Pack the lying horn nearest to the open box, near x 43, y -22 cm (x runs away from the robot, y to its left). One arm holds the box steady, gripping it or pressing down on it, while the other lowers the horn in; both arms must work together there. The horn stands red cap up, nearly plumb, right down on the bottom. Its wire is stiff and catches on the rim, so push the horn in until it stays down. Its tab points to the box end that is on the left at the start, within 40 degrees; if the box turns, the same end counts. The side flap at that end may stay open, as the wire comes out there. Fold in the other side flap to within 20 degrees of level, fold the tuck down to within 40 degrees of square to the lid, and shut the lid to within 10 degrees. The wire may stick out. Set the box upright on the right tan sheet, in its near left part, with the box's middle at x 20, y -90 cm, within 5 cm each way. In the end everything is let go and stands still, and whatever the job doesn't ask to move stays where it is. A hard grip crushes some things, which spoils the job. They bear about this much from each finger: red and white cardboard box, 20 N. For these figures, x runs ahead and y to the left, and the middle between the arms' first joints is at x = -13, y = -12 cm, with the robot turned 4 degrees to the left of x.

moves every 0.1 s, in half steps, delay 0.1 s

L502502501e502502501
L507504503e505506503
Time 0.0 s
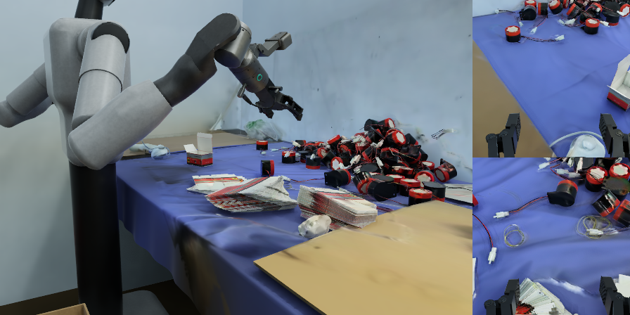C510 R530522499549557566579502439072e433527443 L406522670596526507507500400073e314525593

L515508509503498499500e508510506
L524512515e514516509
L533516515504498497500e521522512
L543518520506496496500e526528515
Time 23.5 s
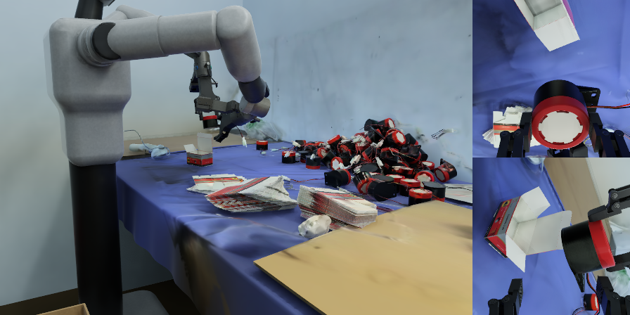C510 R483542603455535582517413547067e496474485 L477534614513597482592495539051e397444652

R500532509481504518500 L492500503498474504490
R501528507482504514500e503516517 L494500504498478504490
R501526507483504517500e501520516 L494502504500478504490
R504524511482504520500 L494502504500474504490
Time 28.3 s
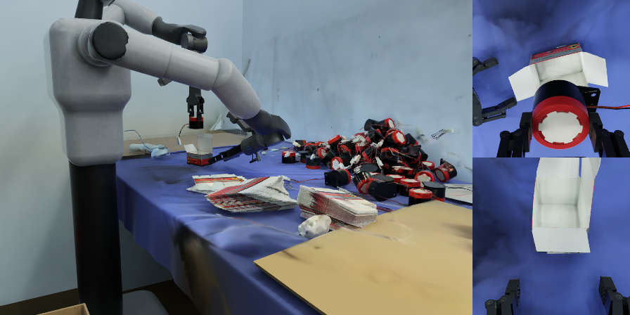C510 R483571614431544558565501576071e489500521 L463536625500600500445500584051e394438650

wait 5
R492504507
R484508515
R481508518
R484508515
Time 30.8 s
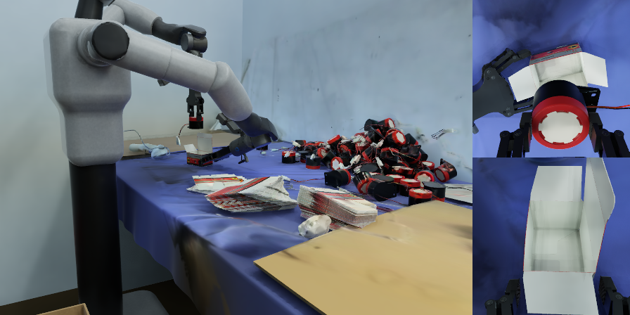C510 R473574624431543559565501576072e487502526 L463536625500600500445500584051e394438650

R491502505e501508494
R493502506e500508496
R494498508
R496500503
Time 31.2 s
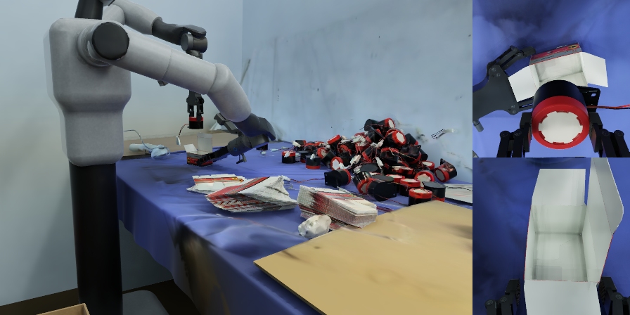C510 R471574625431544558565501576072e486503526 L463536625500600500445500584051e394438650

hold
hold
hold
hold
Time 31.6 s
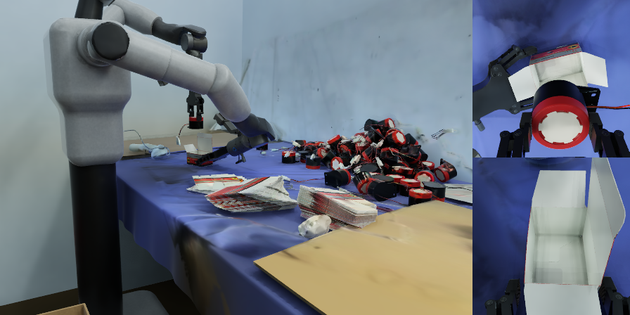C510 R471574625431544558565501576072e486503526 L463536625500600500445500584051e394438650

R500500500500502500495
R502500501500502500495
R501500498500500500490
R501500498500500500490
R502500501500500500490
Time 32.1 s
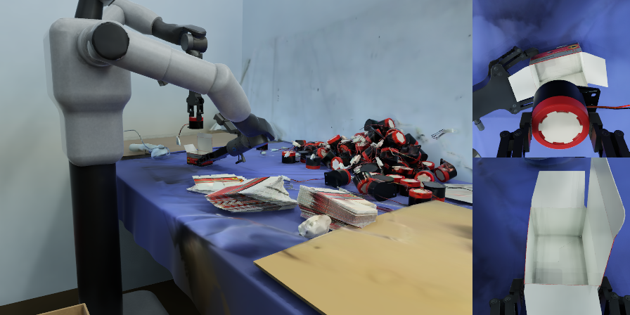C510 R471574625432543559565501576063e486503526 L463536625500600500445500584051e394438650

R502500501500500500490
R500500500500500500490
R497500501500500500495
R497500501500500500495
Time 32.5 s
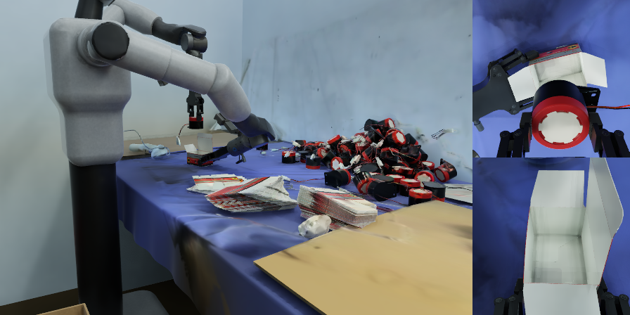C510 R471574625432544559565501576058e486503526 L463536625500600500445500584051e394438650

R500500500500500500495
R500500500500500500505
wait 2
R499500497500510500500 L502502501
R497498496500520500500 L502504501
R493498490500522500500 L503506499
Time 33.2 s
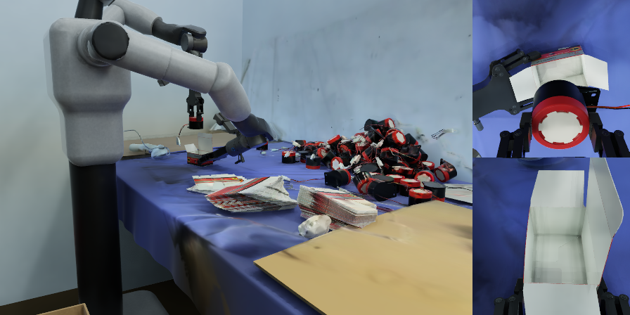C510 R471574626435544563570501572058e488502523 L463536625500600500445500584051e394439650

R491498491500522500500 L503506499
R488498492499522502500 L500508500e502516510
R488498492499522502500 L500508500e501518512
R490500493500522500500 L501508498
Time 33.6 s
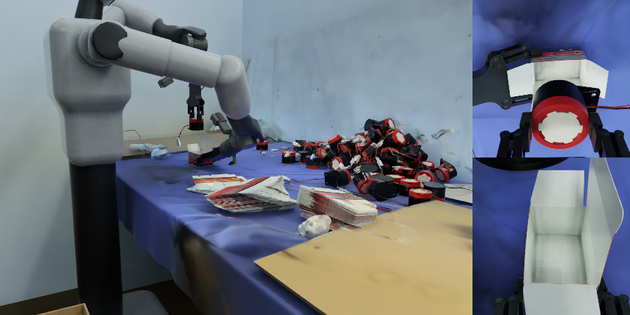C510 R471574625447544573581501558058e493498514 L463537625500600500445500584051e395440651

R490500493500522500500 L501508498
R492500494499512502500 L500516500501500498490
R493500497 L501524498502500496490
L497530496503500495490
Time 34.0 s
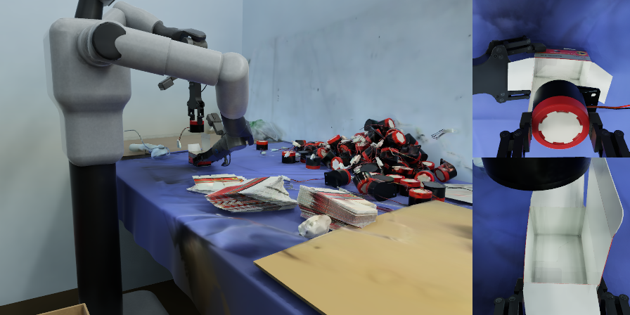C510 R469574624456544578587501549058e494496508 L463539625501600501445500584051e395442652

L495528497503500495490
L495526497502500496490e494524517
L496522498502500496490e496526518
L497520496502500496490
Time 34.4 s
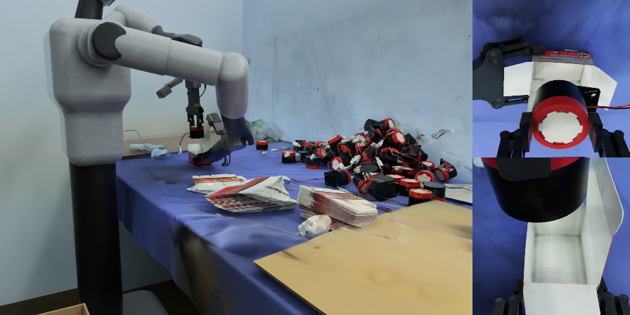C510 R469574624456544578587501549058e494496508 L463545625505600503445500584051e395444654

L499518497502500496490
L499516497502500496490
L498516499502500496490
L498516499e495520511
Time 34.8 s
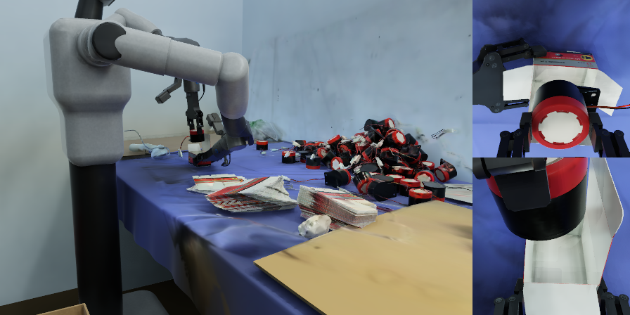C510 R469574624456544578587501549058e494496508 L463548625508600505445501584051e394447655

L498514499502500496490e496522514
L499510497
L499508497
L502508501502500496490
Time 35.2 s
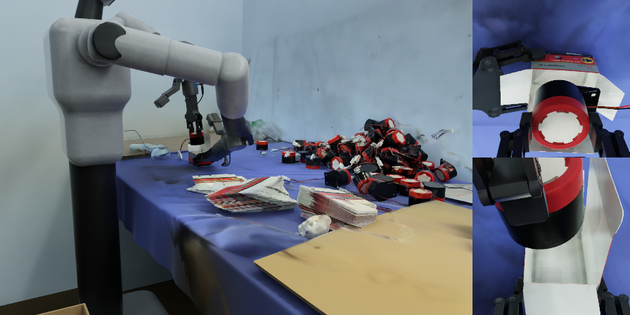C510 R469574624456544578587501549058e494496508 L463550625510599506445501584051e394450657

L502510501
L498510499502500496490
L500510500
L500510500502500496490e496516509
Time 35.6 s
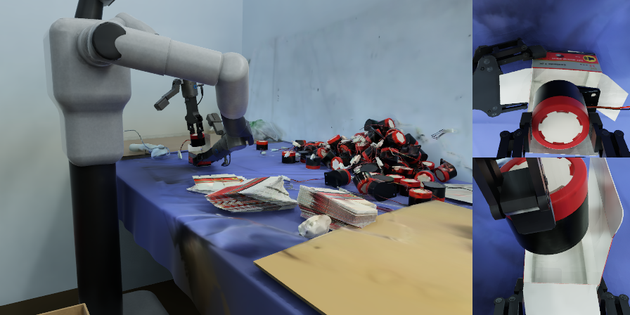C510 R469574624456544578587501549058e494496508 L463552625513599507445501584051e394451657

L502510501e495518511
L499510497500500496490
L500510500
L498510499502500496490
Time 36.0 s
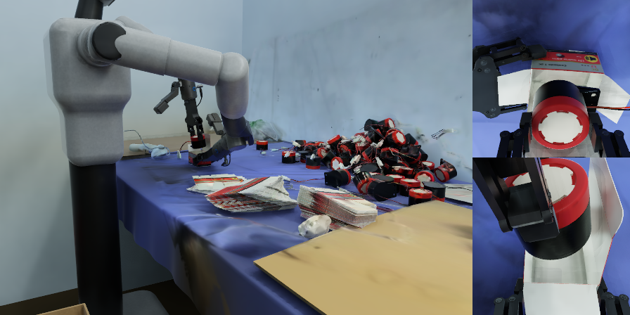C510 R469574624456544578587501549058e494496508 L464553625516598509445502584051e393453658

L500510500
L498506499
hold
hold
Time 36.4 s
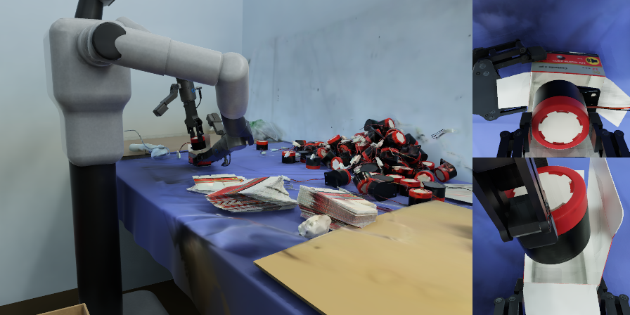C510 R469574624456544578587501549058e494496508 L464555625518598509445502584051e393454659

hold
L502506501
L504510502
L503512504
L503512504
L502510501
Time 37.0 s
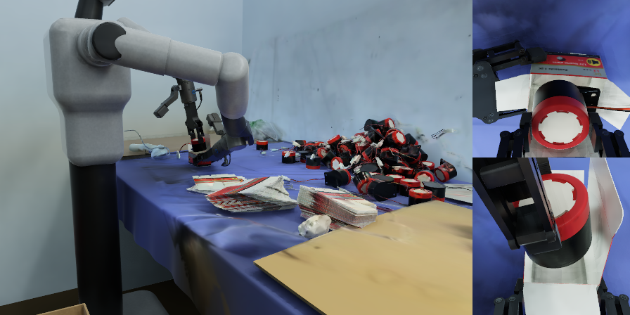C510 R469574624456544578587501549058e494496508 L464556626518598509445502584051e394454659

L502508501
L502508501
L500508500e502516505
L498508499e501518507
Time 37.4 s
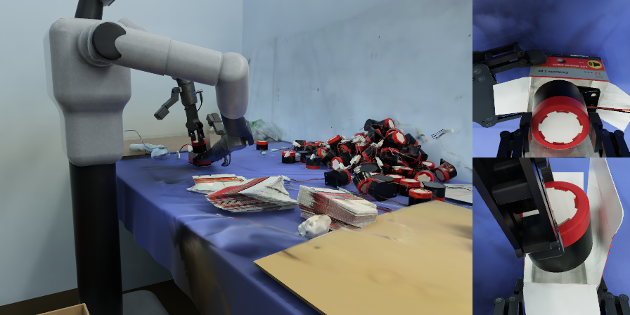C510 R469574624456544578587501549058e494496508 L465558626517598510446502584051e395455659

L499508497
L498506499
L498506499
L499506497
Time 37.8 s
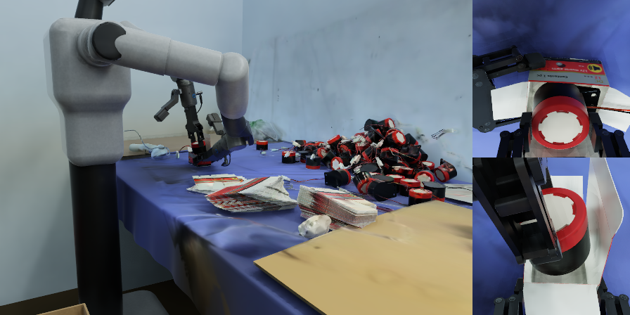C510 R469574624456544578587501549058e494496508 L464559626517598510445502584051e395457660

L499508497500500504490
L498508499
L498508499497500505490
L500508500494500508490
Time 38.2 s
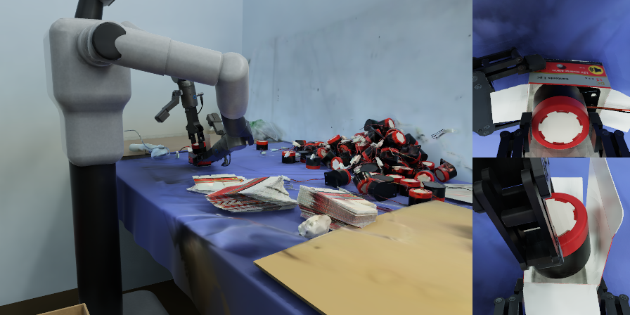C510 R469574624456544578587501549058e494496508 L465560626516598510445501584051e396458659

L500508500493500510490
L500508500496500509490
L501508498496500509490
L501508498493500510490
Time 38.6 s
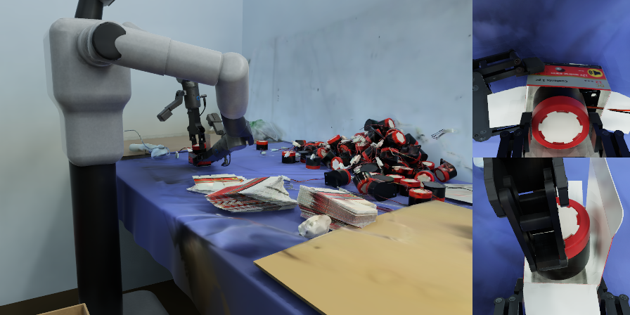C510 R469574624456544578587501549058e494496508 L465562626510599506445500584051e398458659

L501506498494500508490
L501508498497500507490
L503508499497500507490
L502508501497500507490
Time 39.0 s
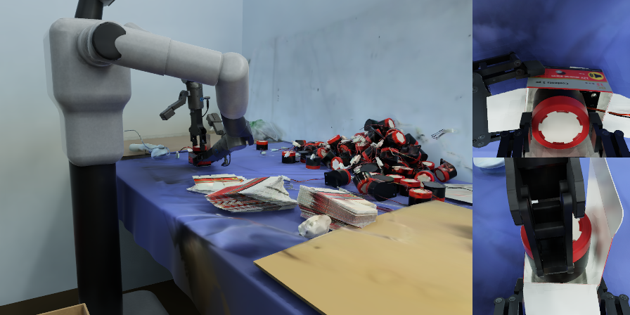C510 R469574624456544578587501549058e494496508 L465563626505600503445500584051e400459658

L502508501495500506490
L502508501495500506490
L503508499497500505490
L501506498
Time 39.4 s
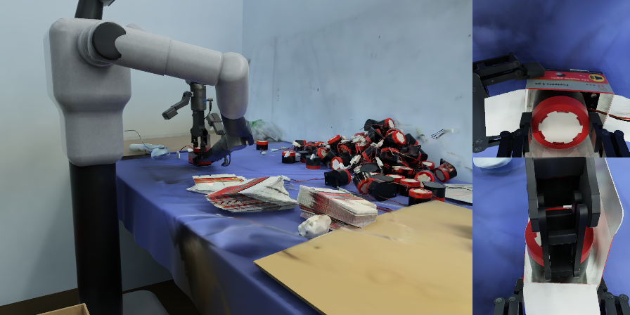C510 R469574624456544578587501549058e494496508 L466564627501600501445500584051e402460657

hold
hold
hold
L498500499499498502514
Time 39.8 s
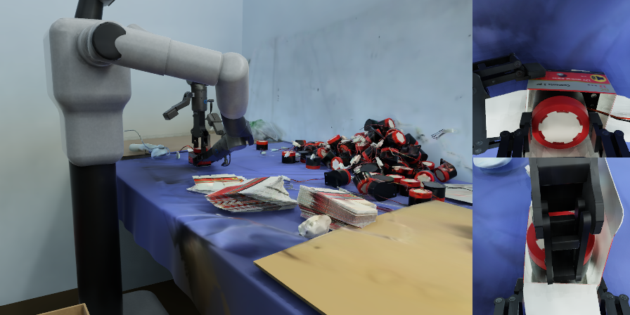C510 R469574624456544578587501549058e494496508 L466565627500600500446500584051e403461657

L498500499499500502507
L500500500500500500505
hold
hold
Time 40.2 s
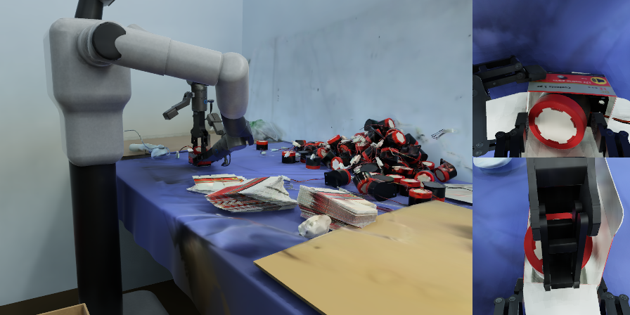C510 R469574624456544578587501549058e494496508 L466565626499600500445500584058e403461657

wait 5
L499488502
L499476502
L499472502
L499482497498504499494
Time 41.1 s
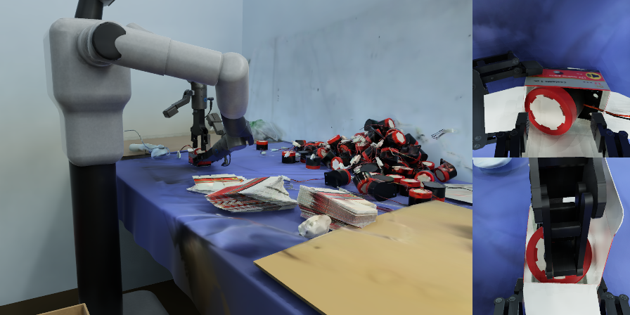C510 R469574624456544578587501549058e494496508 L466562627499600501445499583058e403460657

L498492499498506499494
L497498501498506499487
L497498501498506499487
L497498501498506499487
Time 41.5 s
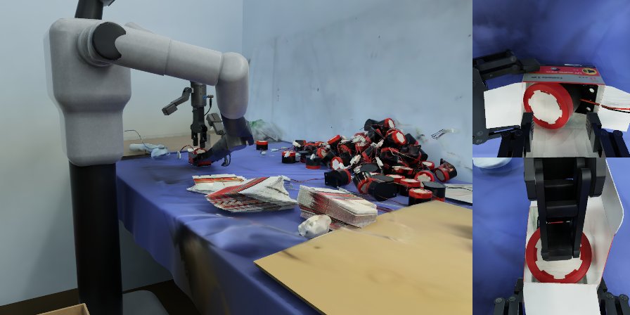C510 R469574624456544578587501549058e494496508 L465561628500600501448499585046e401459657

L497500501498506499487
L496506503498502499487
L496512503499500502487
L494514504499500502487
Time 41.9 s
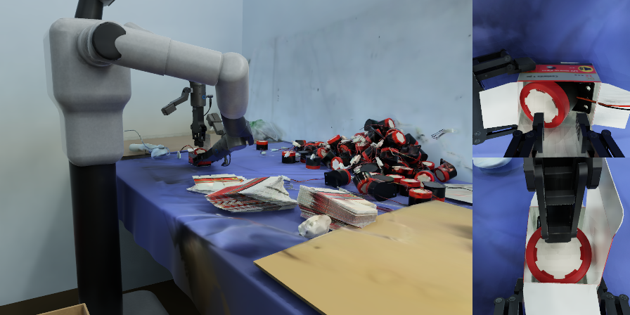C510 R469574624456544578587501549058e494496508 L465561629500600501450500587028e400459658

L494512504499500502487
L494510504497500501488
L494510504498500499490
L494510504498500499494
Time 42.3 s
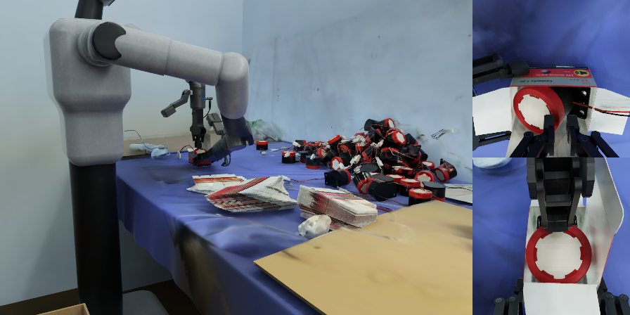C510 R469574624456544578587501549058e494496508 L464563630500600501450499587010e400460658

L494510499
L496512500
L494514499
L495510497
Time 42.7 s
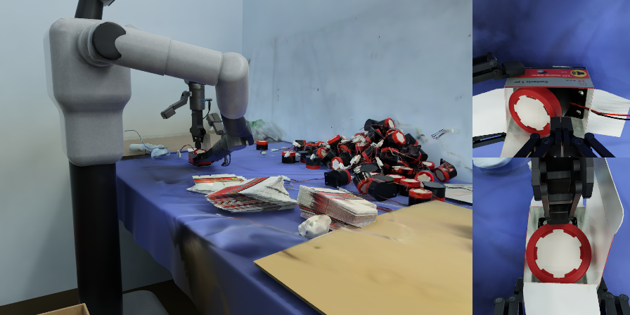C510 R469574624456544578587501549058e494496508 L464564631501600501450500587001e399461659

L495510496
L495512496498500504505
L494514495498500504505
L493514492499500502505e501514503
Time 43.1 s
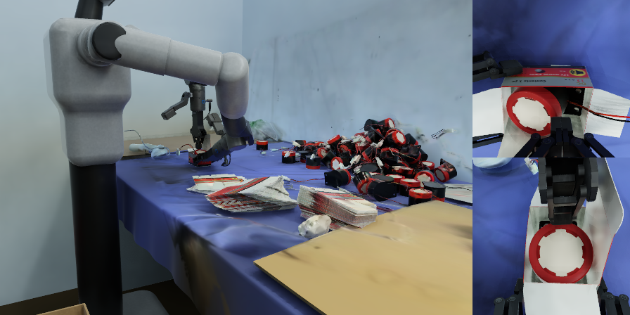C510 R469574624456544578587501549058e494496508 L465565632501600501450499587000e400461659

L493514490497500501505e500514504
L496512489497500501505
L498512490497500501505
L498510490497500501505
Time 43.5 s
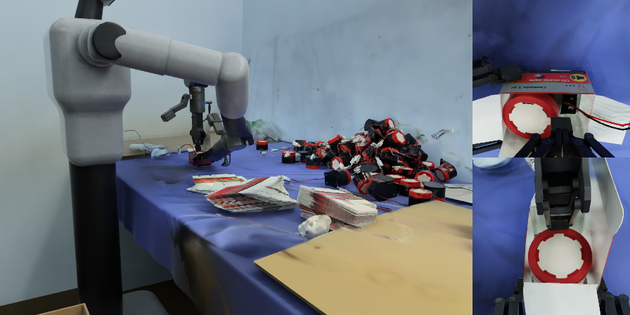C510 R469574624456544578587501549058e494496508 L464567631501600501450499587000e400463659

L498510490497500501505
L499508493497500501505
L499508493497500501505
L499508493497500501505
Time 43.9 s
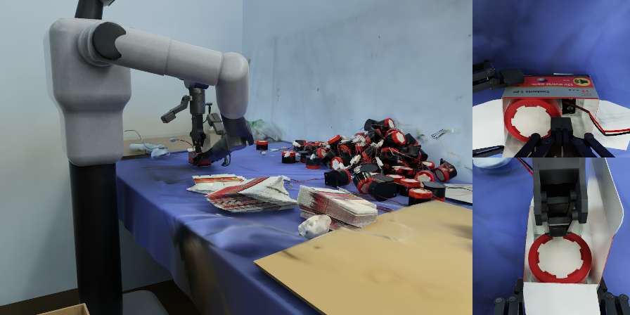C510 R469574624456544578587501549058e494496508 L464568631500600501450500587001e401463659

L499508493499502502505
L497504496
L497504496
L497504496
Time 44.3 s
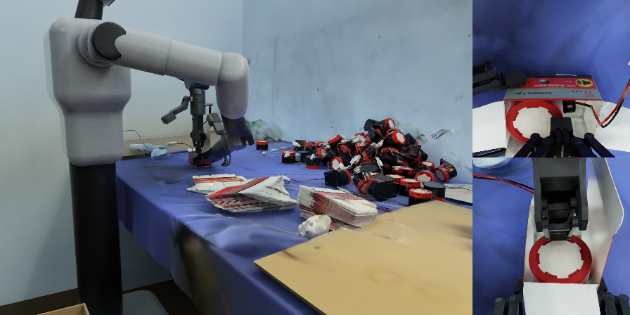C510 R469574624456544578587501549058e494496508 L464569630500600501451499587001e401464659

L497504496
L497504496
L497502496
L497502496
L497502496
L497502496
L497502496
L497502496
L497502496
L497490496
L497478496
